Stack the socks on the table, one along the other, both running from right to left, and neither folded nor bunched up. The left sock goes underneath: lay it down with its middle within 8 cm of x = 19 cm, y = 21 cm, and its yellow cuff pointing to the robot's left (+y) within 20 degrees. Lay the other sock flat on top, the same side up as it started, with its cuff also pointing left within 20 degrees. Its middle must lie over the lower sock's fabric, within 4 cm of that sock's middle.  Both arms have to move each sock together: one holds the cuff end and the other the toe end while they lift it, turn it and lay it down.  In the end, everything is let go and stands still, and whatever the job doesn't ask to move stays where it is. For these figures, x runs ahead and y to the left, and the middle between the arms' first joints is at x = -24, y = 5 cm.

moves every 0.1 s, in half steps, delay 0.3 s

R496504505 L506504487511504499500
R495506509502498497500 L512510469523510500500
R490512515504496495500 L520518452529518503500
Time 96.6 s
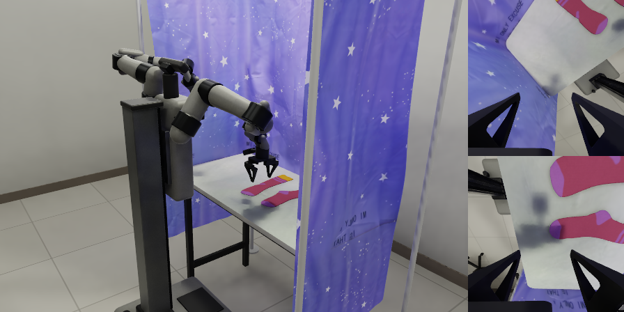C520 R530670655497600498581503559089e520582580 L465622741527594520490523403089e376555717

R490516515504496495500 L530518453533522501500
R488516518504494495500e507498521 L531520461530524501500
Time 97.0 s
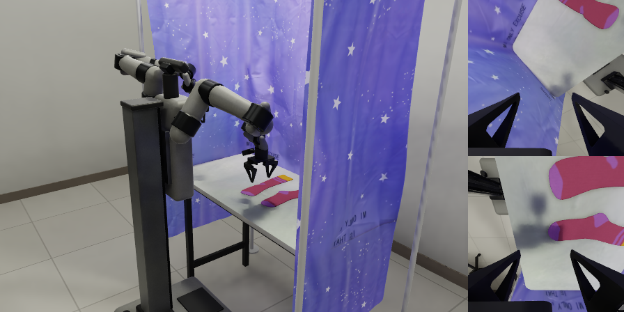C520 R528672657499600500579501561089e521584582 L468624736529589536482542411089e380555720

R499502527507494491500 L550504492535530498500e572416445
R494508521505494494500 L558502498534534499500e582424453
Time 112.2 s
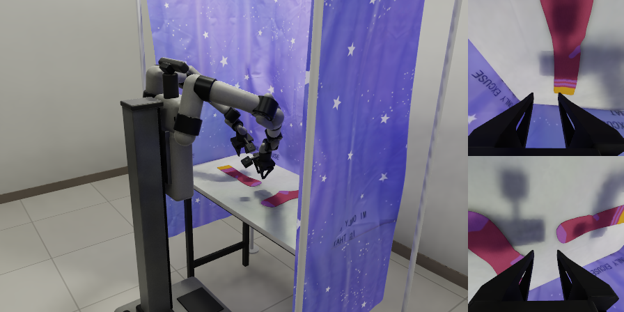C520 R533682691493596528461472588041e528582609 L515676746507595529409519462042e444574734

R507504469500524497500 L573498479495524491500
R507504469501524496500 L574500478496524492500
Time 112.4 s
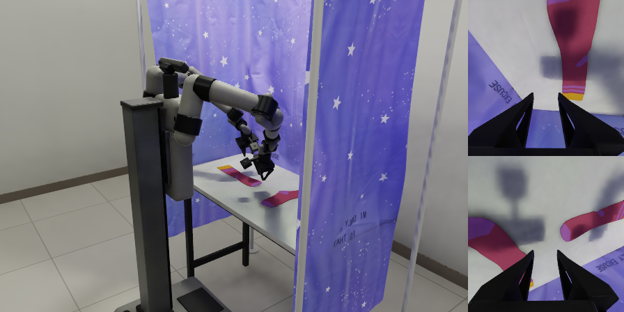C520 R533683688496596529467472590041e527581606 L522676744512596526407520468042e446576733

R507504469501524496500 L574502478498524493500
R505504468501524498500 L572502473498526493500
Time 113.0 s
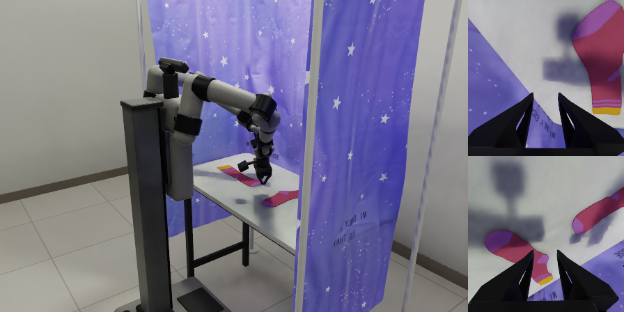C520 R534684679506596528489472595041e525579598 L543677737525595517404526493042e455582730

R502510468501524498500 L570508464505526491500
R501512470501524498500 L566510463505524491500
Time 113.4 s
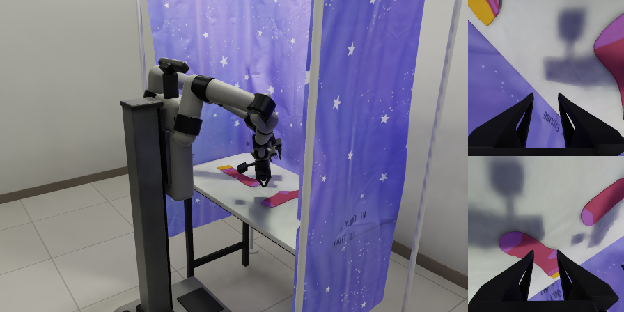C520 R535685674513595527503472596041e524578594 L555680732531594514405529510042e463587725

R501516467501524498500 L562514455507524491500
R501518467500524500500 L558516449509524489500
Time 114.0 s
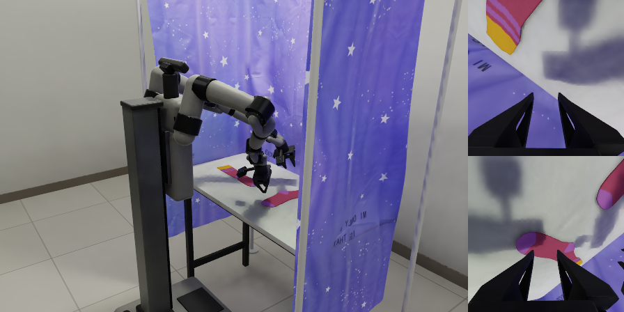C520 R536688665522595523525471592041e523580591 L572685720541590515413534536042e474596712

R497522469498522499500 L537524438512518489500
R495516478499514502500 L524514458505510494500
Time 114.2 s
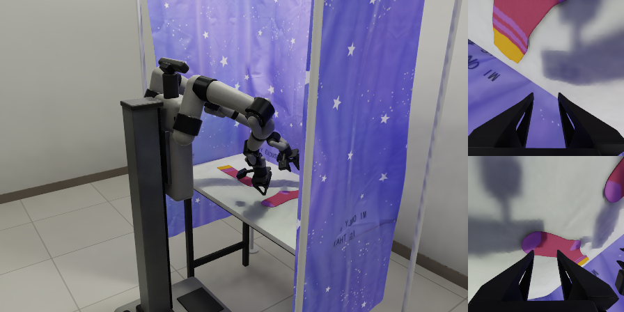C520 R536690663524595521532471590041e523582590 L577687716545588516417535543042e477599706

R499514482500512500500 L518512465505508494500
R501514483500512497500 L517512470507508491500
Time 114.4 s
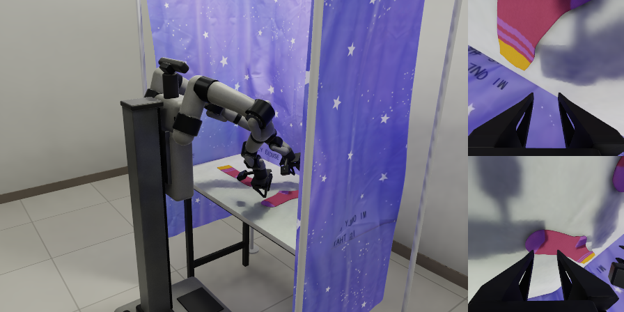C520 R536692660526594519539471588041e523583590 L580690710549585518421536550042e480601701

R498514483498512499500 L513516472506506492500
R497510488500510500500 L511512473505504494500
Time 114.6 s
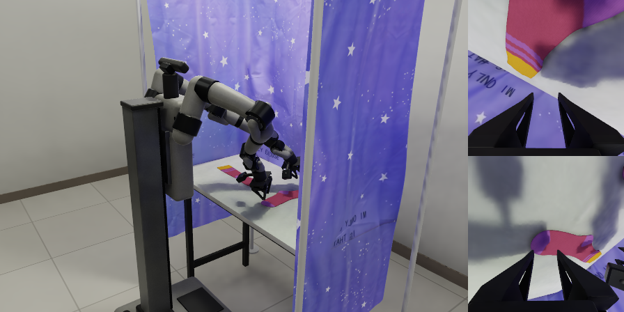C520 R536693659527595518542471586041e523584589 L582691706551584517423536553042e481603697

R499508492500508500500 L510506478504504495500
R501508493500508500500 L508506483504504495500e498516503
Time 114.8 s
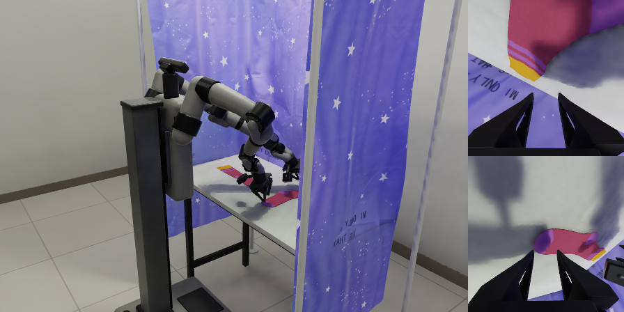C520 R536694657528595516545472585041e523585589 L583693704553583519425536555042e482605695

R501506493498506499500 L506506492e495516509
R501506493 L503508493501502498500
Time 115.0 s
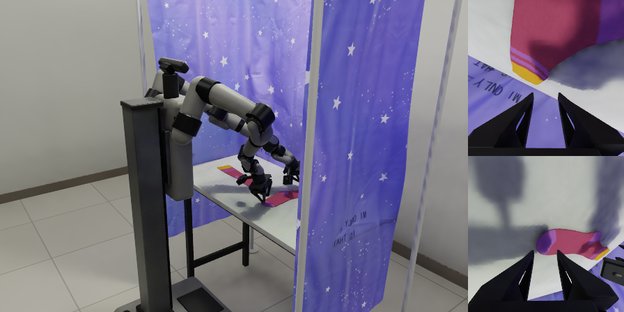C520 R535695656528595516547472584041e523586589 L584694701555581519426536557042e482606694

R499506494500504500500 L500508497503502500500
R501506493 L501508493504502498500
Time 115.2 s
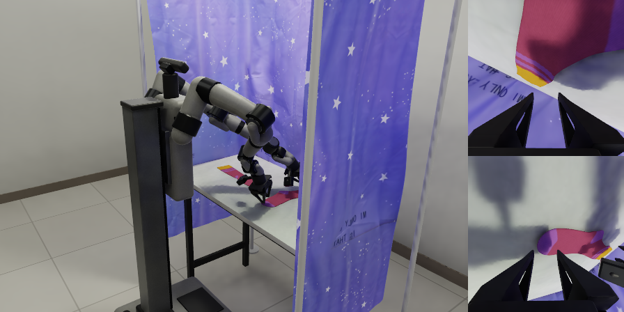C520 R536695656529595515548472583041e523586589 L585694699557580519428537558042e482607694

R501506493500506500500 L503506493
R502504494 L505504491e497514507
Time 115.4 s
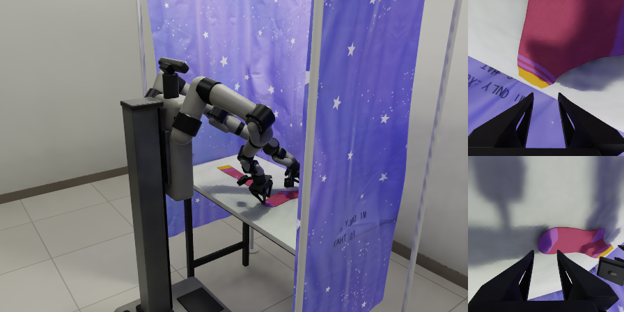C520 R536695655529595515549472583041e523587589 L585695699557580520428537559042e482608694

R502504494 Le495510509
R501502496
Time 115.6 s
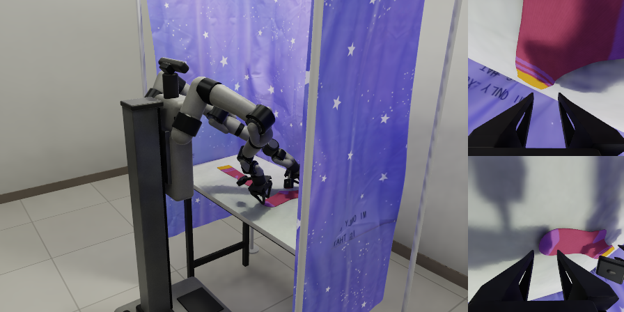C520 R535696655529595515550472582041e523587589 L585695698558579520429536560042e482609694

R501502496 L498502509
R501502496 L498502509
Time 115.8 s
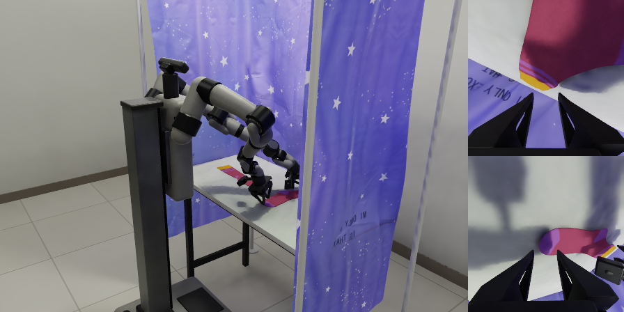C520 R535696655529595515550472582041e523587589 L586695696558579520429537560042e482610694

R501502496 L499500507
hold
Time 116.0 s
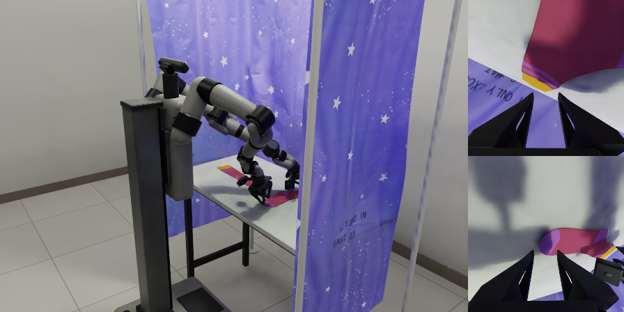C520 R535696655529595515550472582041e523587589 L586695696558579520429537560042e481610694

hold
hold
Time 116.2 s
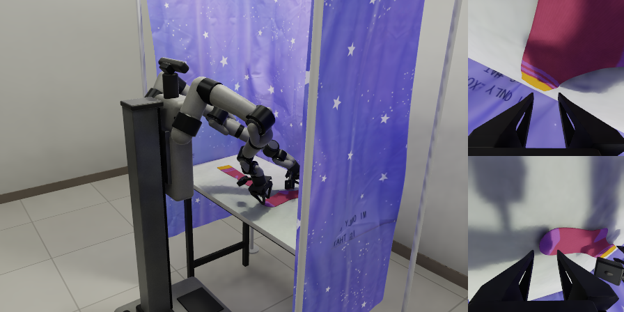C520 R536696655529595515551472581041e523587589 L586695697558579520429537560042e481610694

R500504497 L497506507
R501510498 L497512513
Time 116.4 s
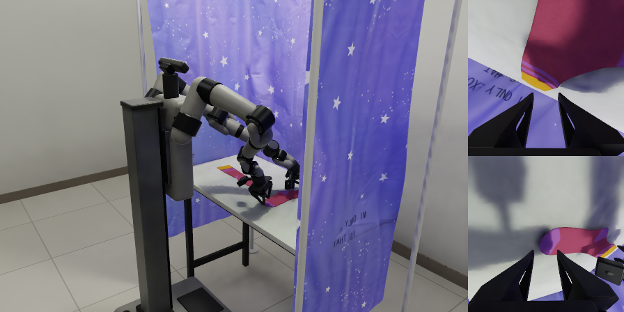C520 R536696655529595515551472581041e523588589 L586695697558579520429537560042e481610694

R501512498 L498516512
R503514502 L501520498
R505514509 L506520487
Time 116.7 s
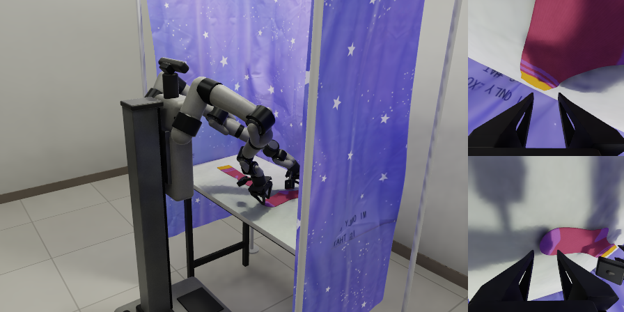C520 R535697655529595515551472581041e523588589 L586695699558579521429536560042e481611695

R504512511 L505514484
R499512507500498500483 L503514487498502499483
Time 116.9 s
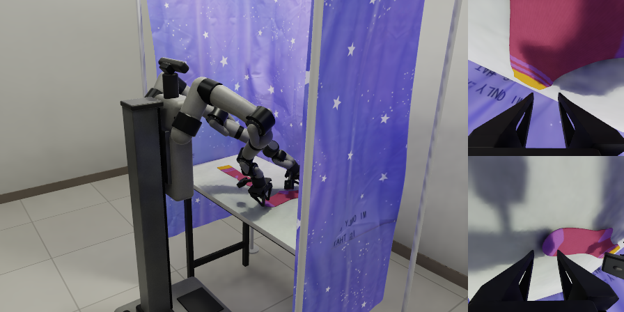C520 R536698653529595514552472581041e523589589 L586698701557579522428536560042e481613695

R501512506501498498483 L503512490498502499483
R501514508501498498482 L503516490497500500482
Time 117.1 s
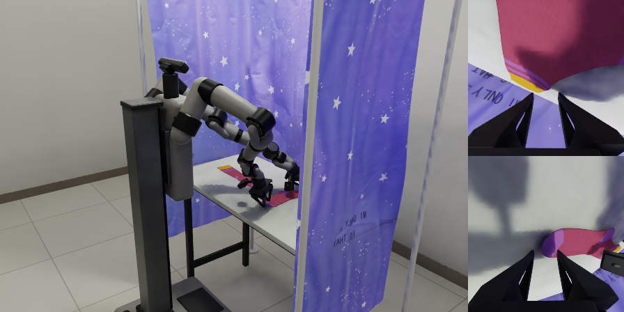C520 R536699654529595514551472581041e524590590 L586699701557579522428536560042e481616696

R502510507500500500492e503510505 L500514487497500500492
R502510507500500500490e503512505 L494516485496502502490
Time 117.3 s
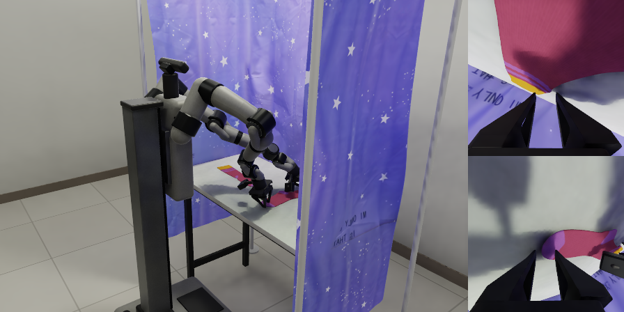C520 R536701654529595514551472581023e524591590 L587700701558578522429536560023e480619696

R503512505501498498495 L496510489499502502494
R501506506501498498487 L496510489499502502486
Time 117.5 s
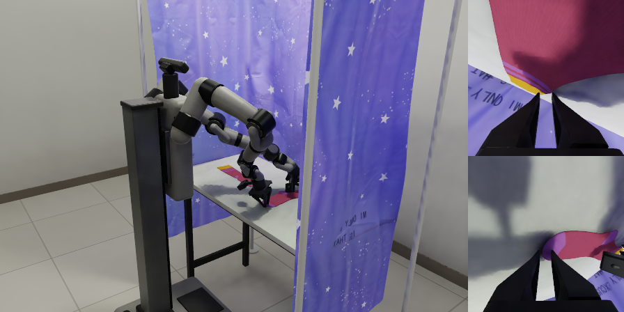C520 R536701654529595514552472581015e524591590 L588701700559578521429537560016e480621695

R505508509502496497488e502510507 L496508489497500500487e493516499
R501508506501498498490 L496510489496500502488e493514499
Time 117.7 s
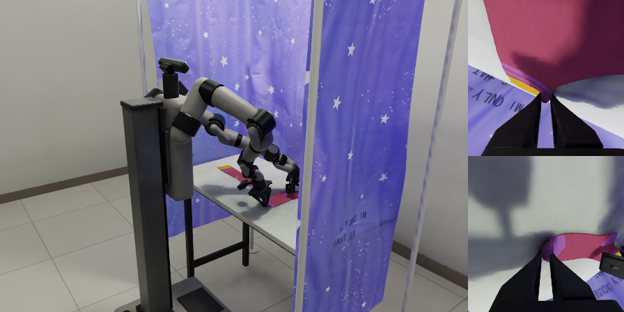C520 R536701654529595513553473581012e524591590 L588701700559578521429536561014e480621695

R499506504500498500490 L493512489
R498502503500498500490 L493510492
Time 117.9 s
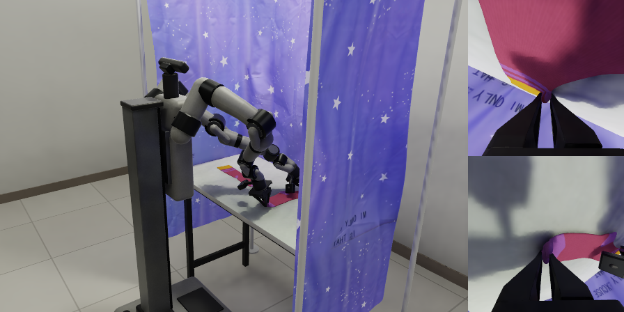C520 R536701654529595514553472580011e524591590 L588701700559578522429536561013e479622695

R496498502 L496504489
R500500500 L500500500500500500490
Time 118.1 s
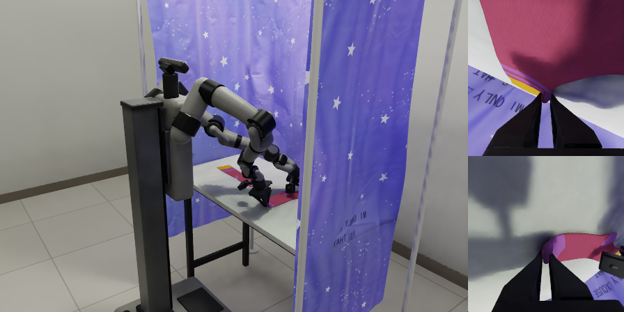C520 R536701654529595514553472580011e524591590 L588701700559578521429537561013e479623695

R500500500 L500500500
hold
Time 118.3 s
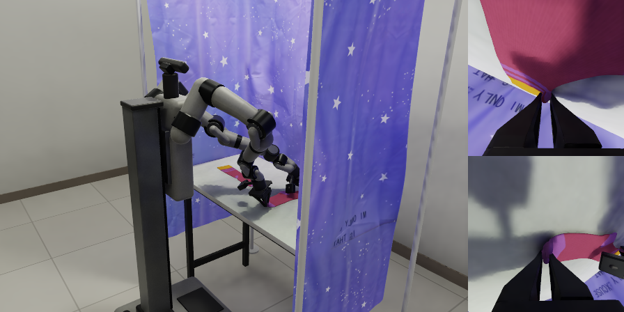C520 R536701654529595514553472580010e524591590 L588701699559578521429537560013e479623695

hold
hold
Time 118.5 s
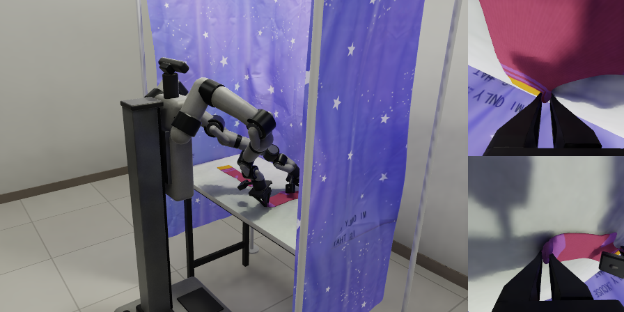C520 R536701654529595514553472580010e524591590 L588701700559578521430536561013e479623695

hold
hold
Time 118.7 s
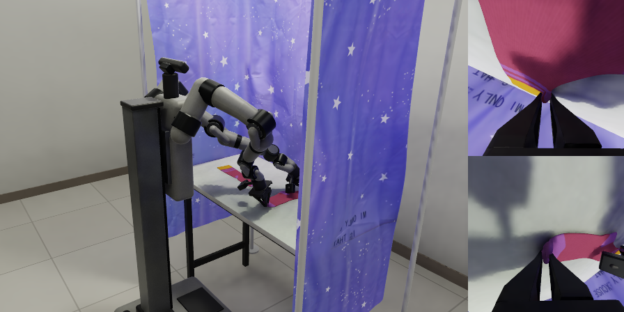C520 R536701654529595514552472580010e524591590 L588701700559578521430536561013e479623695

hold
hold
R496494499 L494492501499498502490
